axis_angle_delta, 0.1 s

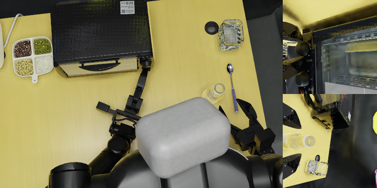R 215 -242 212, 88 23 -42, 26 -97 0, 59. L 396 17 68, 90 -42 -8, 6 -6 100, 34. Camera 82 71 1339, 18 -2 -98, -12 -99 0

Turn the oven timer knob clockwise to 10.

right position: 0.0 0.0 0.0; gripper: 6.0
left position: -0.1 0.0 -0.1; rotation: 0.99 -0.08 -0.11 3.7; gripper: 0.0
